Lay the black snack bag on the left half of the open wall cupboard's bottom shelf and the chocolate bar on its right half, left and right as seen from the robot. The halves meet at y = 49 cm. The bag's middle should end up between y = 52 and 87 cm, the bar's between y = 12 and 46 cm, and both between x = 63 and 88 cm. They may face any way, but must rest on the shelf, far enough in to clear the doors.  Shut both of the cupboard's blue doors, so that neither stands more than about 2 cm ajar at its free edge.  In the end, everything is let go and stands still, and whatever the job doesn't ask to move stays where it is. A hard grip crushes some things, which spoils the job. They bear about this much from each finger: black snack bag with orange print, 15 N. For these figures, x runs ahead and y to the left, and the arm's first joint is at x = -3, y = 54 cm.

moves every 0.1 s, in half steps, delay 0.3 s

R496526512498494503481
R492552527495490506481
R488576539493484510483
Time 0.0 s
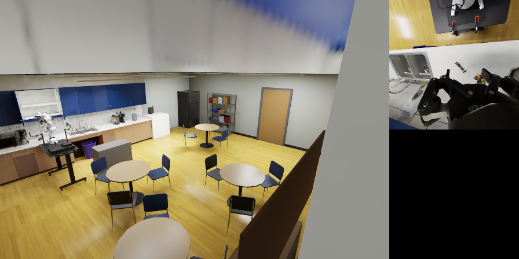C518 R000851999515596523431527433086e000795999

R486592545491482511493
R483596545490480513500
R486576532491484511500
R482574529493482512500
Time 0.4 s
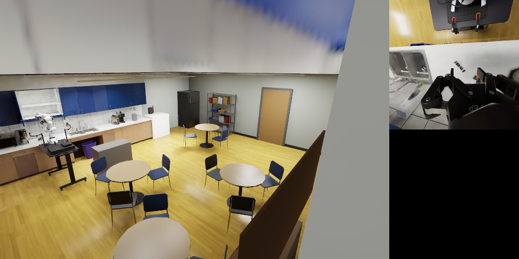C518 R000859999511597523434524429067e000794999

R480576530493480512500
R479584534492480514500
R484572528493484512500
R481574531493484512500
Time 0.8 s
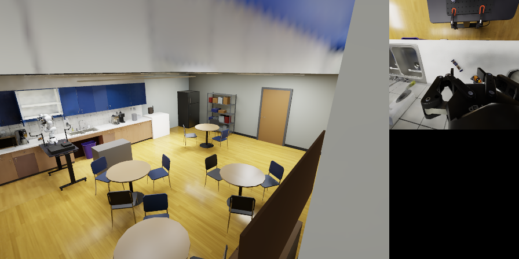C518 R000870999505598521439519424067e000793999

R480576533493482512500
R476584537495480514500
R481572531494482511500
R481576531494482511500
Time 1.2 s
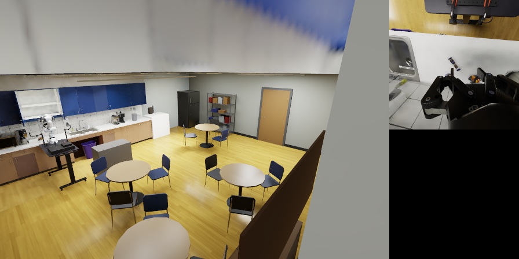C518 R000881999498598518444514419067e000792999

R479578534495482514500
R475584539496480515500
R480572533496484512500
R482574534496484512500
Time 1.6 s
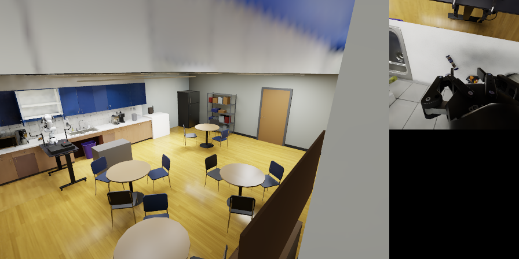C518 R000892999492598516450510414067e000790999

R479576537496482512500
R477584543496480515500
R482572537499484512500
R482576539500484510500
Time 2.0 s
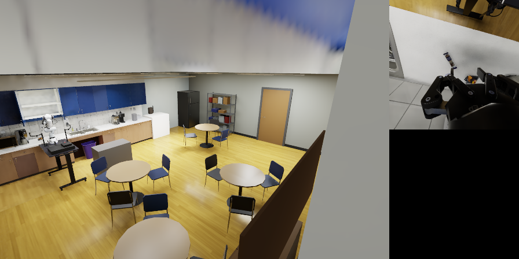C518 R000901999486598514456506411067e000789999

R481580541500484513500
R479586544500482513500
R484574541501484508500
R485576546504484508500
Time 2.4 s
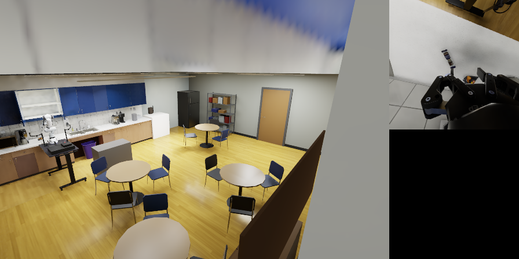C518 R000913999478597510464501407067e000789999

R479576554504482511500
R477582560504482511500
R482570557505484506500
R482576559507484508500
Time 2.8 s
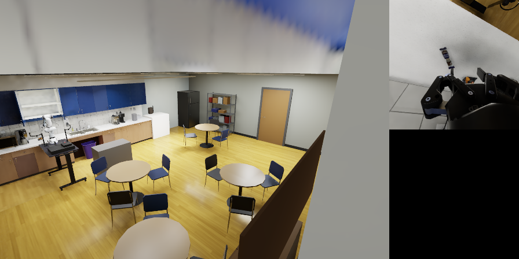C518 R000924999471595507471498404067e000790999

R478580561507484508500
R478588564507482510500
R482574557505484506500
R480578555503484510500
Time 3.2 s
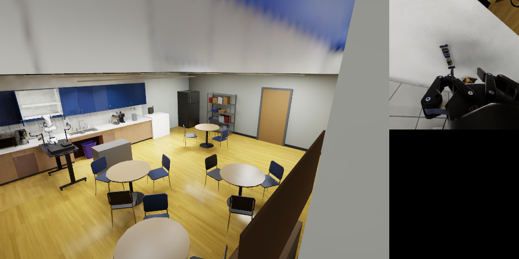C518 R000934999465593505478497402067e000794999

R476580555503484512500
R475584556503482515500
R478574551503486512500
R479568550503486512500
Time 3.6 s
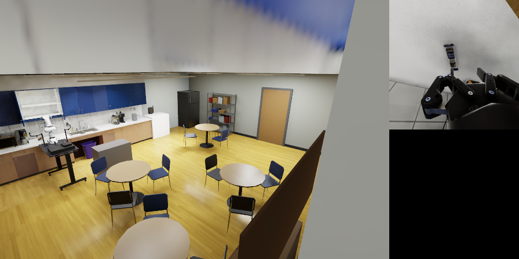C518 R000945999461592504486498401067e000801999

R477560543504488511500
R478550539504490511500
R479544534503490510500
R482536529501492508500
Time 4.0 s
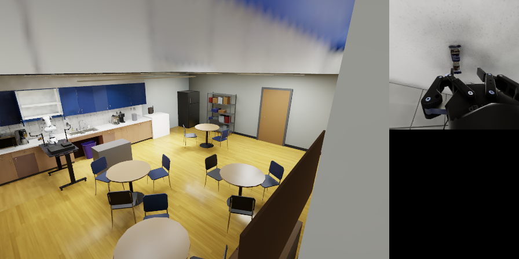C518 R000955999456590502492498400067e000807999

R484530528501494508500
R485524523501494508500
R486522522502496507500
R487520520502496507500
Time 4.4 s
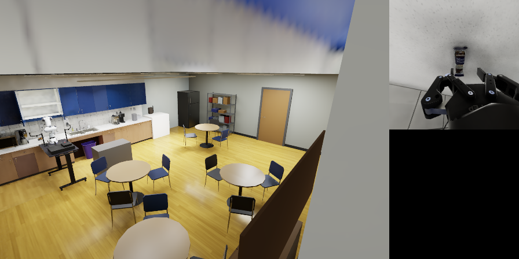C518 R000961999454589501496499400067e000812999

R487520520502496507500
R488516519502496507500
R488510516502496507500
R490506513502498507500
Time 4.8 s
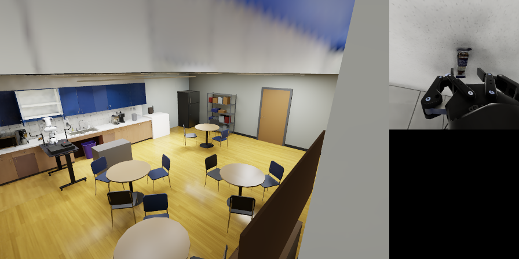C518 R000964999452588500498499400067e000815999

R490502510
R490502510
R491500508
R494502508
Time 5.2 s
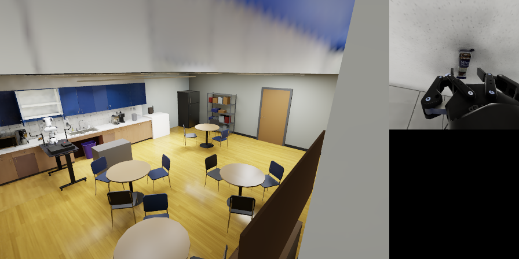C518 R000965999452587500499499400067e000816999

R498502506
R499502504
hold
hold
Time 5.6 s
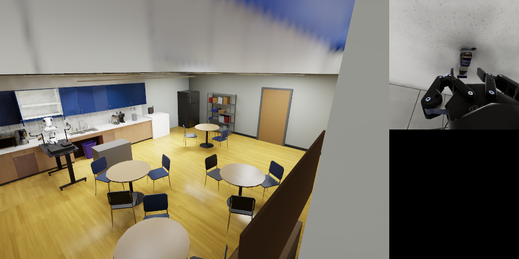C518 R000965999450586500499500400067e000816999

hold
hold
hold
hold
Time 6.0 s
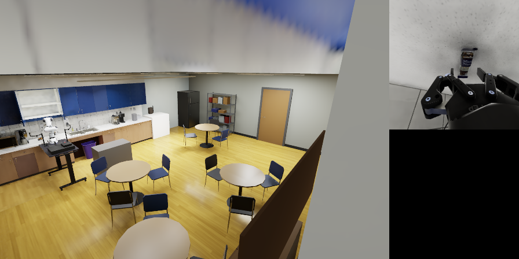C518 R000965999449586500499500400067e000817999

R497504498
R494508495498504499500
R490512493
R489516494500506497500
R488518496501506498500
R490520497502506497500
R493520500504504495500
R494518501504504495500
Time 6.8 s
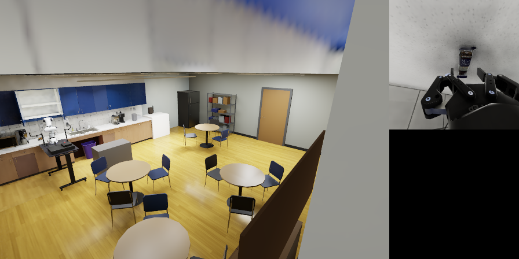C518 R000966999448586500498499400067e000817999

R493518502504502495500
R494520505504502495500
R494520505504502495500
R494522505502502494500
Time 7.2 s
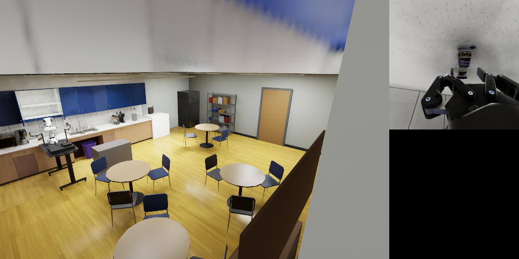C518 R000968999448585501496498400067e000819999

R494522505502500494500
R494522505504500495500
R494524505504500495500
R492524504504500495500
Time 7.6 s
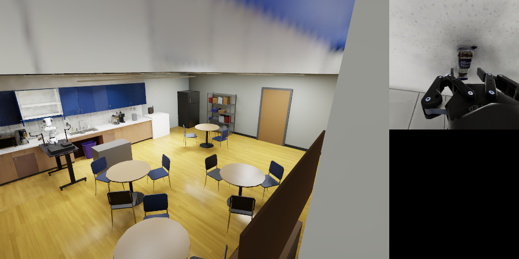C518 R000971999448585501495498400067e000821999

R494524505505502494500
R492522507505502494500
R492522507503500492500
R492522504502500494500
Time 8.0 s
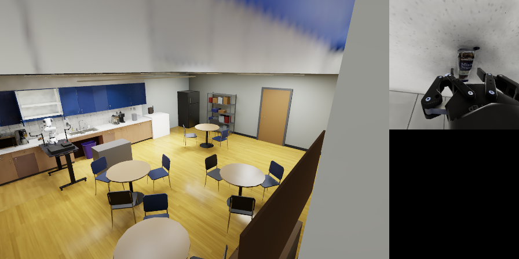C518 R000973999448585501496498400067e000823999

R492522504502500494500
R500500500500500500500
hold
hold
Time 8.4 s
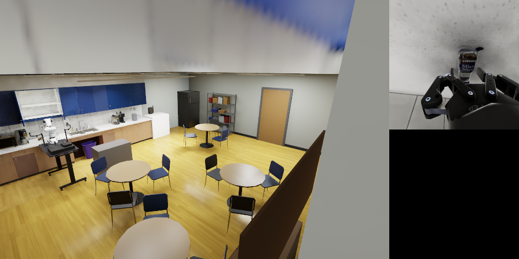C518 R000975999448585501495498400067e000825999

hold
R503496500500500500488
R506490499500500500488
R506490499500500500460
R506494495498500499460
R506494492498500499460
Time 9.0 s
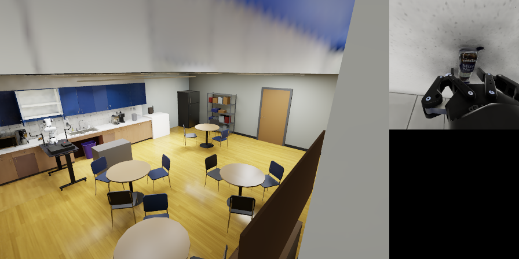C518 R000975999448585502495499400056e000825999

R506498489498498499460
R507498488498498499462
R507500488498498499467
R507500488498498499467
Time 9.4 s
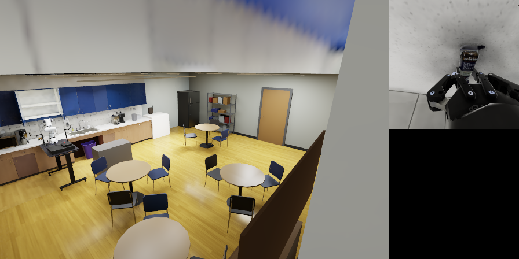C518 R000974999447585502495499400032e000825999

R507500488498498499467
R507500488
R507500488
R506500492
R504500495
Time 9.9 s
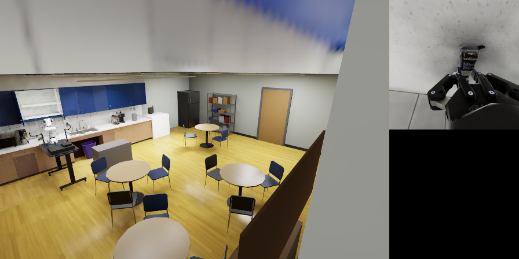C518 R000974999447585502495499400032e000824999

R514472498
R523446500
R536400502500502500490
R542358507500508500490
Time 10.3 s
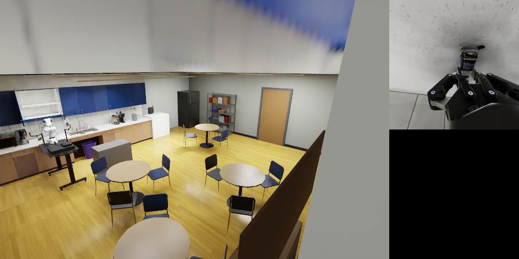C518 R000974999447585501496498400032e000823999

R544328506499514502490
R530360500500514503490
R529358492500518503490
R529356485500522500490
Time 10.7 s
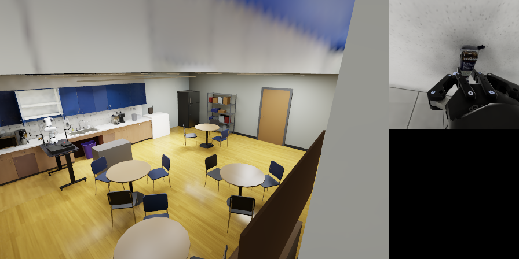C518 R000962999449586501496499400032e000815999

R534344486500526497490
R535328487501530498490
R535318487503532500490
R527362491504524501490
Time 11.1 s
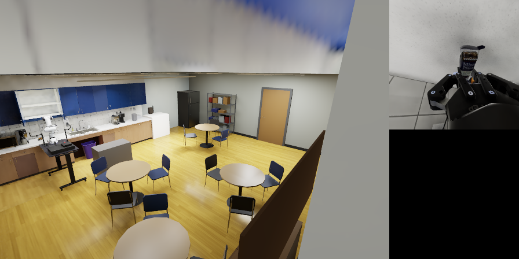C518 R000944999449586504489497401032e000802999

R527362491504526501490
R530360493504528501490
R532342497504530501490
R530324500506532502490
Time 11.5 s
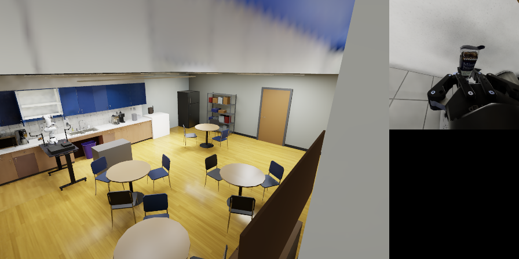C518 R000923999450586508479497402032e000793999

R530314500506532505490
R523360503504524505490
R522362501504522505490
R521360506504522505490
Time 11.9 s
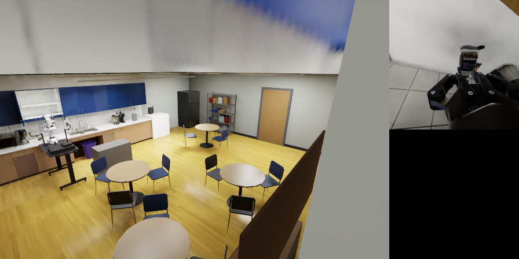C518 R000903999454588515467499406032e000789999

R519342512502524504490
R515322517504524505490
R510358520504520505490
R507356523505520504490
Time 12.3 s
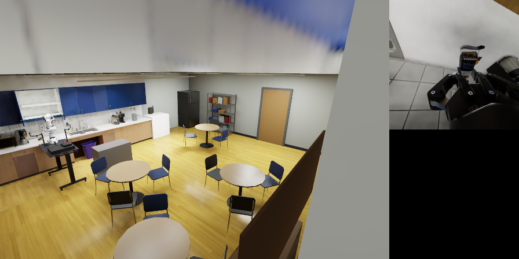C518 R000885999454587519460498409032e000789999

R506352525503520502490
R505332529503522502490
R506316532505522504490
R504356528505518504490
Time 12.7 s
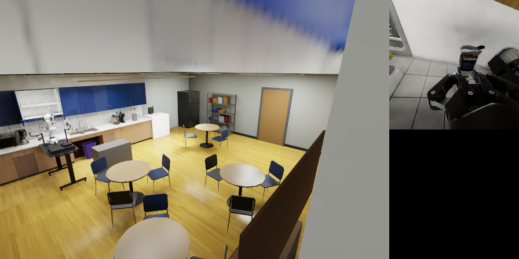C518 R000866999455586523453499412032e000791999

R504356528502518504490
R504352528502520504490
R504332531502522504490
R503316532505522504490
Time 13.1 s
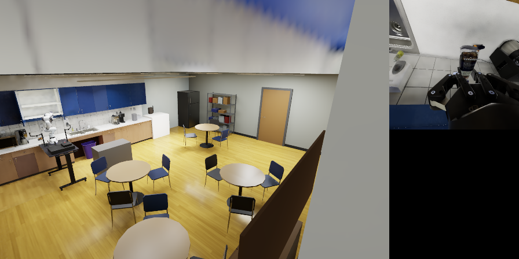C518 R000848999455586526448499415032e000792999

R500356530503516502490
R498356532503518502490
R483356548502518504490
R467342566502520504490
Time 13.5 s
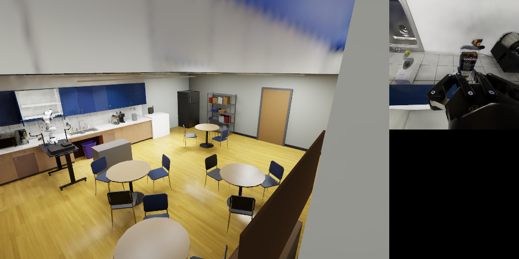C518 R000826999456585530441499419032e000792999

R465376562502516504490
R451406573502514501490
R439430582502512501490
R428436591502512501490
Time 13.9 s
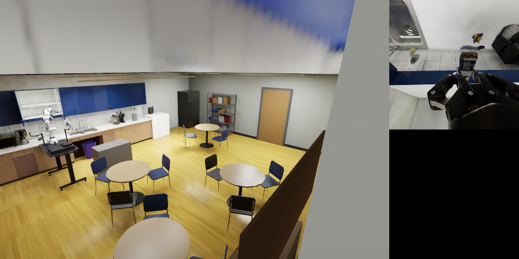C518 R000811999457584533437498422032e000791999

R439444579502510501490
R435456581500508503490
R429464582500506503490
R421468586502506504490
